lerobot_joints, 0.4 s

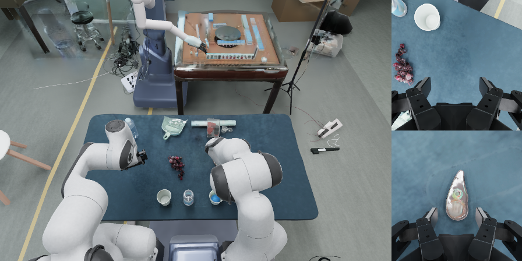R joints 36 21 -23 -141 63 161 -144, 480 -168 40, 14 20 -97, 82 -58 0, 59. L joints -1 -37 7 -156 5 120 112, 338 286 277, 0 0 -100, -41 91 0, 72. Camera -108 -21 1256, 56 2 -83, 5 -100 1
{"right_j1.pos": 36.4, "right_j2.pos": 20.6, "right_j3.pos": -23.1, "right_j4.pos": -140.6, "right_j5.pos": 63.1, "right_j6.pos": 161.1, "right_j7.pos": -144.3, "right_grip.pos": 69, "left_j1.pos": -1.4, "left_j2.pos": -36.9, "left_j3.pos": 7.3, "left_j4.pos": -156.5, "left_j5.pos": 5.3, "left_j6.pos": 119.5, "left_j7.pos": 112.2, "left_grip.pos": 85}

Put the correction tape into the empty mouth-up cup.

{"right_j1.pos": 34.2, "right_j2.pos": 24.3, "right_j3.pos": -20.0, "right_j4.pos": -138.1, "right_j5.pos": 69.3, "right_j6.pos": 161.8, "right_j7.pos": -149.3, "right_grip.pos": 69, "left_j1.pos": -1.4, "left_j2.pos": -36.9, "left_j3.pos": 7.3, "left_j4.pos": -156.5, "left_j5.pos": 5.3, "left_j6.pos": 119.5, "left_j7.pos": 112.2, "left_grip.pos": 85}
